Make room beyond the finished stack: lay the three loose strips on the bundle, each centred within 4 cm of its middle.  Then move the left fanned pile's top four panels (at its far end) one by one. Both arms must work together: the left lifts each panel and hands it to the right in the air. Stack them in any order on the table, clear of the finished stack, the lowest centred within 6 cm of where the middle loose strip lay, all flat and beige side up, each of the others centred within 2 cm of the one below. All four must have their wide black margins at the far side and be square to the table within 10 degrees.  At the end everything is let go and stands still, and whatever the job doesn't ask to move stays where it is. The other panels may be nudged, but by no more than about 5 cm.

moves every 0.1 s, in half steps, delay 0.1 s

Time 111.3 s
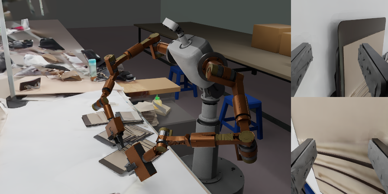C520 R467707604536574443461567563041e446628725 L478706552448570549449429549036e597638500 E492557

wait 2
L492508506
L487514511500502500500
L484516514500504500500
L481516516
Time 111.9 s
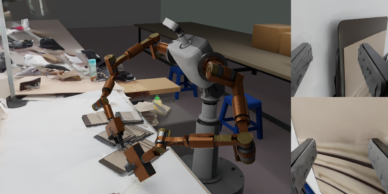C520 R467707604536574443461567563041e446628725 L477707554449570549449429549036e595640501 E492557

L481516516500504500500
L484516514
L484516514
L489514512
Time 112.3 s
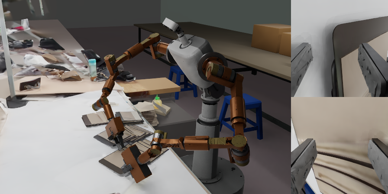C520 R467707604536574443461567563041e446628726 L473711557450571550450429550036e591645503 E492557

L489506512
L484500512
L483500516
L483500516
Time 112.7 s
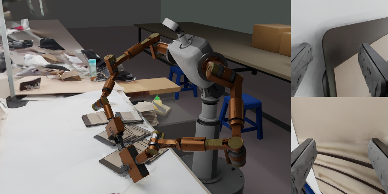C520 R467707604536574443461567563041e446628725 L470712560450570550451429550036e588647504 E492557

L483500516
L484498514
L492494508509500506488
L500490500515500514488
